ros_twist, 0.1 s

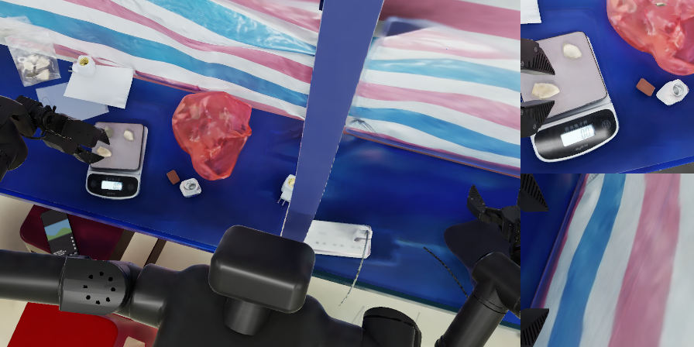R 483 -447 166, 75 29 -59, 38 -93 2, 108. L 343 477 92, 20 -28 -94, -97 11 -23, 32. Camera -104 -54 1572, 31 9 -95, 27 -96 0

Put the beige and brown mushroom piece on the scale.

right_twist: {linear: {x: 0.000, y: 0.000, z: 0.000}, angular: {x: 0.00, y: 0.00, z: 0.00}}
right_gripper: {position: 0.108}
left_twist: {linear: {x: 0.016, y: -0.040, z: 0.009}, angular: {x: 0.16, y: 0.10, z: -0.17}}
left_gripper: {position: 0.032}
